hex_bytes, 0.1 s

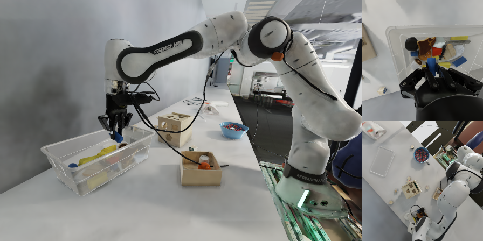R -244 247 565, -7 100 -1, -53 -5 -84, 28. Camera 358, 2 29 96, 100 -6 0

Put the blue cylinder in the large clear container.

8067FE84A8057F77FEFF5
